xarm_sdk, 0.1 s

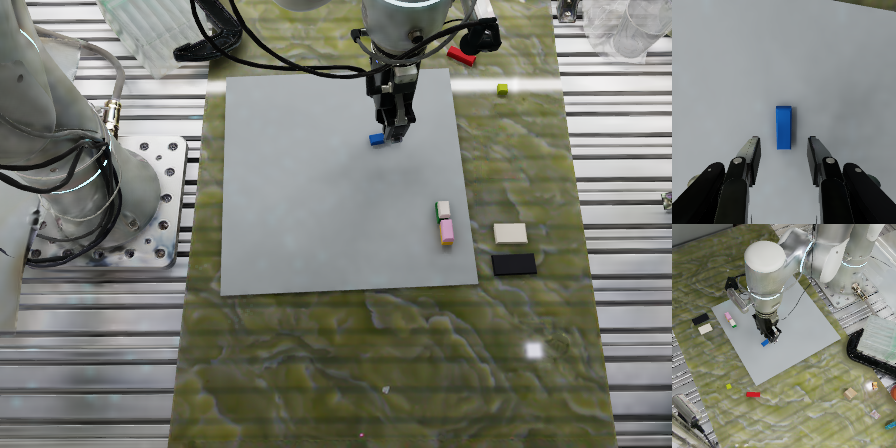R 432 106 50, 0 0 -100, 19 -98 0, 38. Camera 356 -357 827, 0 36 -93, 100 0 -1
arm.set_servo_cartesian([431.6, 106.4, 50.0, -179.9, 0.0, 11.0])
arm.set_gripper_position(342)

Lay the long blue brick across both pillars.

arm.set_servo_cartesian([432.1, 106.8, 45.2, -180.0, 0.0, 11.2])
arm.set_gripper_position(339)
